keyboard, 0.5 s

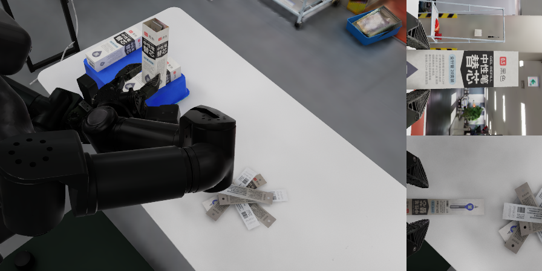R -133 975 633, 21 98 -1, -7 1 -100, 48. L -136 870 872, 70 -10 71, 71 -2 -70, 55. Camera 1064, 0 80 60, 100 -1 0

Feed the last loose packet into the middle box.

R> f1 L> x6
